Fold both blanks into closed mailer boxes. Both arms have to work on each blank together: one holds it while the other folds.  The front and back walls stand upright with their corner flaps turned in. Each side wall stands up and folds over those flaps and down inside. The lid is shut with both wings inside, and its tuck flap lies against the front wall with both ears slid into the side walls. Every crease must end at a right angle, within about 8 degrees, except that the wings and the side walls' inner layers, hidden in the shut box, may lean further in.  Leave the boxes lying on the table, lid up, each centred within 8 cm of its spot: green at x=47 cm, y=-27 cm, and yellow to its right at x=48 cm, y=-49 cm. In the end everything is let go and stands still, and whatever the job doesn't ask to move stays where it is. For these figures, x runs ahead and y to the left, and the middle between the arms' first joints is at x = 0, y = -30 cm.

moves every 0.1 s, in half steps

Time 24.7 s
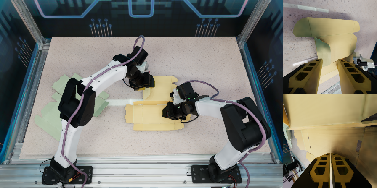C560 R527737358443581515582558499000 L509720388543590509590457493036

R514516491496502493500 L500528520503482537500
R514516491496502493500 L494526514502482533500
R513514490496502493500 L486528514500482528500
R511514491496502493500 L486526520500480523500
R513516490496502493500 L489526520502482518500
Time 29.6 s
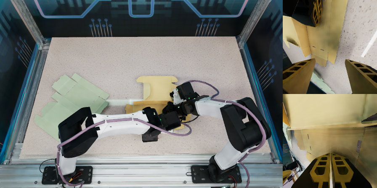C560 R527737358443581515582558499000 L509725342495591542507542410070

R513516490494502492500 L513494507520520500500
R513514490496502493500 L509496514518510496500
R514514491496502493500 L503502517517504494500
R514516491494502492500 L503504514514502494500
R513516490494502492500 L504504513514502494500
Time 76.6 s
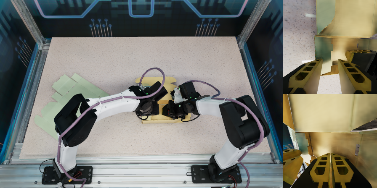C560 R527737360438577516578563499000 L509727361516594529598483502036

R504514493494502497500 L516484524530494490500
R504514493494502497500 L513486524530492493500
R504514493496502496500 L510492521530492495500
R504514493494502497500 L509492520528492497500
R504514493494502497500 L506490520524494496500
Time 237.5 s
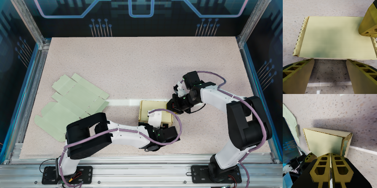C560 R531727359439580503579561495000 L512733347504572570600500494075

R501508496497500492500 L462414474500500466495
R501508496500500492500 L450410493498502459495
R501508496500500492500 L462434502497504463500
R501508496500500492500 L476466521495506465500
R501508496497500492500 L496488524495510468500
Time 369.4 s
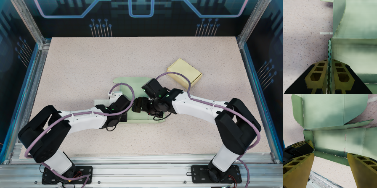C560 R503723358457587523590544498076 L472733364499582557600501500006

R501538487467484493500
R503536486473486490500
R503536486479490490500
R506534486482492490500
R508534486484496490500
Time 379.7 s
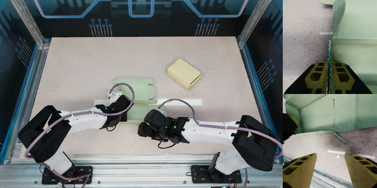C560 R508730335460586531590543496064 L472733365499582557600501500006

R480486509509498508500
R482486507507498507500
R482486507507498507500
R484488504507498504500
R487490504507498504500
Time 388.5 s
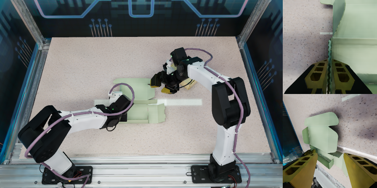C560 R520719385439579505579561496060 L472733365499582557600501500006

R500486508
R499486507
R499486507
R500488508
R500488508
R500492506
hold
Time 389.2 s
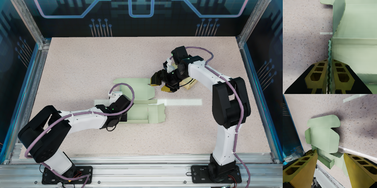C560 R519718386438578506578562498060 L472733365499582557600501500006

hold
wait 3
R496524507486500503500
R493544513473500505500
R493548513473500505500
R496554496479500502500
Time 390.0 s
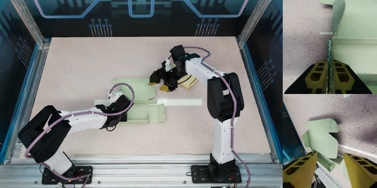C560 R518723389436577499577563492060 L472733365499582557600501500006

R496544482489500500500
R494532486
R484534485
R479530490
R476528493
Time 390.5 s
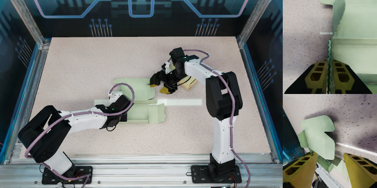C560 R518726388436577497577563491060 L472733365499582557600501500006

R474528492494502500495
R472526492494502500495
R473524493
R472520497
R475516500
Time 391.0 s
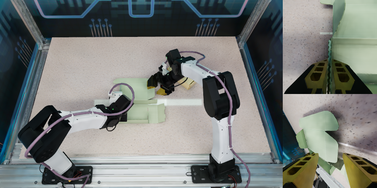C560 R515727387436577496577563490055 L472733365499582557600501500006

R480514503
R484512504
R487510504
R487510504
R487510504
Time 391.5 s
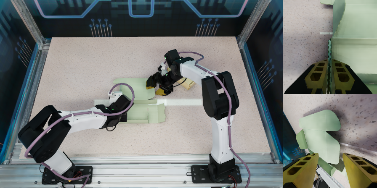C560 R514728387436577496577563489055 L472733365499582557600501500006

R492510503
R496510501
R500506500
R501506499
R503506497
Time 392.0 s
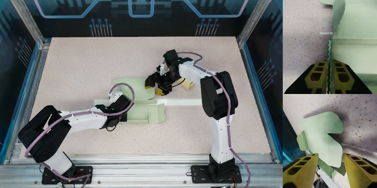C560 R512728388436576497576564489055 L472733365499582557600501500006

R504506496
R503506494
R503506494
R503506494
R503504497
hold
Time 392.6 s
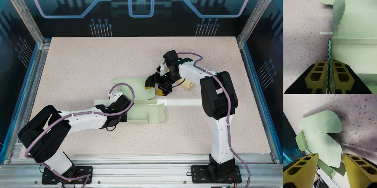C560 R512729388436577496576564489055 L472733365499582557600501500006

hold
R501496499501500499495
R500492500501500499495
R497490500501500499494
R494486503500500500495
R483478503500498494494
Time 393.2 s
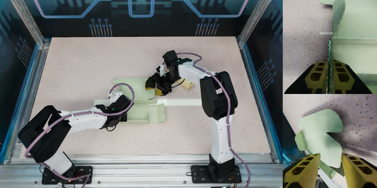C560 R512729387436577496577563489047 L472733364499582557600501500006

R472472506500498489494
R475472506500498489500
R480472503498498479500
R492474500495500468500
R493476501495500456500
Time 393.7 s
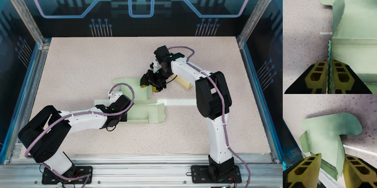C560 R506725390445583497583555494041 L472733364499582557600501500006

R493478496495500451500
R497486489494500452500
R507496484490500453500
R521502484488504463500
R528504486490504470500
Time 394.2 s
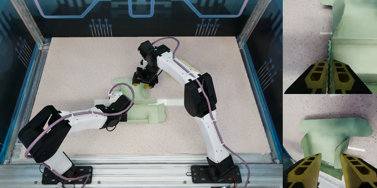C560 R500723390464593496593536497041 L472733364499582557600501500006

R530500484491504475500
R521494490496504482500
R514490494496502487500
R514490491496502490500
R513490496497502492500
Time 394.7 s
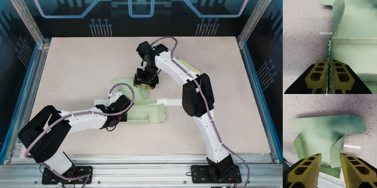C560 R502724389471595494596529496041 L472733364499582557600501500006

R513490493497502494500
R510492496
R506494497
R503494500
R501494501
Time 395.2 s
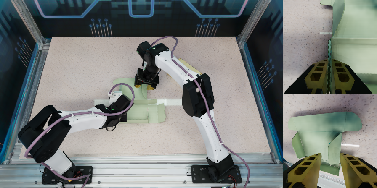C560 R503723388473596493596527495041 L472733364499582557600501500006

hold
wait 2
R504500501513502496500
R507504501524502493500
R510502501535504493500
R500478511549502495500
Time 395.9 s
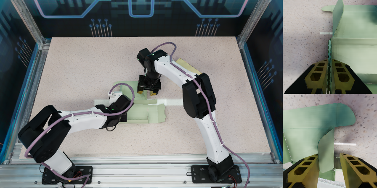C560 R507730384480598492598519494041 L472733364499582557600501500006

R493460530548500497500
R492460540541500493500
R498468540530502493500
R505472530520502491500
R504468524516500496500
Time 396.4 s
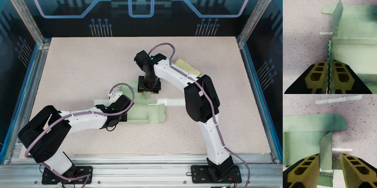C560 R508729385488599507599512497041 L472733364499582557600501500006

R503466520514500500500
R507472510508500500500
R510472507508500500500
R511470506507498501500
R510468504507498501500
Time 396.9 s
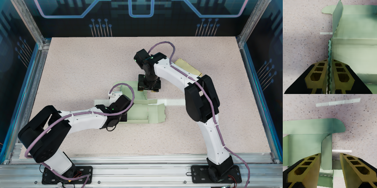C560 R508727387489599510599511497041 L472733364499582557600501500006

R509468503507498501500
R509470503507498501500
R507468504507498501500
R507468504509498503500
R507468504509498503500
R506468506509498503500
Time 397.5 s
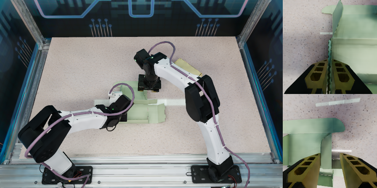C560 R508727387489599510599511497041 L472733364499582557600501500006

R507472504507498501500
R506480503504498501500
R504494501
R504504499
R503508497
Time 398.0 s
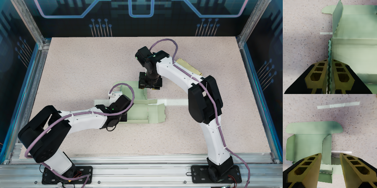C560 R509723388488598513599512498041 L472733364499582557600501500006

R500506497
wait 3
R497486500501500504500
R494470497500500508500
R508456494496500524495
R521442490493498541495
R531456488492498545494
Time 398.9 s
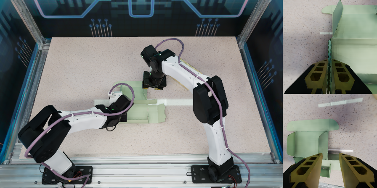C560 R515719386482598509598518496036 L472733364499582557600501500006

R525474491496496547494
R508496494499492547494
R501508493500488545494
R490510499503490548494
R482506504508490549494
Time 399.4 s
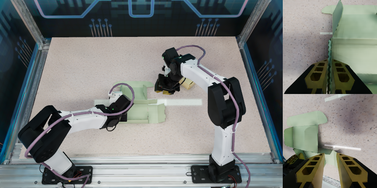C560 R524723381464593503593536493025 L472733364499582557600501500006

R473506507509492551494
R469504509510492552494
R462506513512492542494
R456502516513494532494
R452498520514494525494
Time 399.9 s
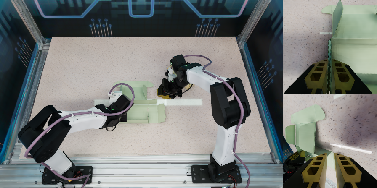C560 R525728379449586502586551492015 L472733364499582557600501500006

R455500517512494520495
R462504513509496517495
R462508507506496514495
R463514500503496514495
R463516498502496513500
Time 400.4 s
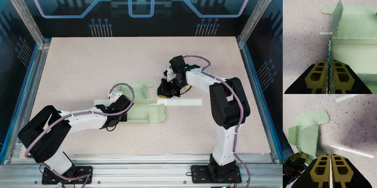C560 R522730381447584506584554496000 L472733364499582557600501500006

R465514496502498513500
R467510499500498511500
R470506502500498511500
R472502506500498511500
R472502506500498511500
R473502505500498511500
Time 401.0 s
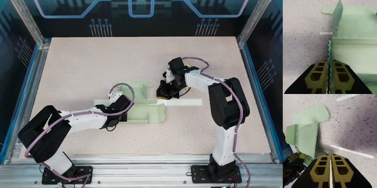C560 R521731380446584506584554497000 L472733364499582557600501500006

R473502505500498511500
R476504504499498510500
R483506503499500507500
R490508502
R496506501
